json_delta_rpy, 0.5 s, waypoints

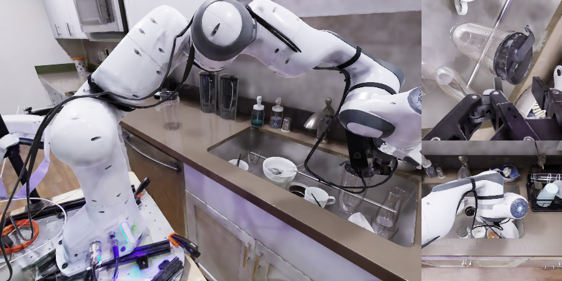R 731 -353 88, 58 25 -77, 57 55 61, 40. Camera -31 -491 469, 53 72 -46, 80 -60 -1

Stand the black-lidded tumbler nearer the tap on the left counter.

{"arm": {"position": {"x": 43.1, "y": 17.6, "z": -61.9}, "rotation": {"roll": 0.2, "pitch": 0.5, "yaw": -0.4}, "grip": 0.46}}
